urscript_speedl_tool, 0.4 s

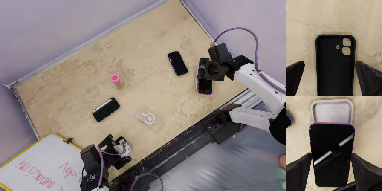R 326 772 256, 4 95 31, 100 -1 -10, 71. L -128 796 -99, 39 80 45, 67 9 -74, 90. Camera 837, 0 98 20, 100 0 0

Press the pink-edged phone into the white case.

speedl(in_tool([-0.009, 0.015, 0.034, 0.01, 0.01, 0.01]), a=5) # right
rq_move(93) # right
speedl(in_tool([0.000, 0.000, 0.000, 0.00, 0.00, 0.00]), a=5) # left
rq_move(1) # left
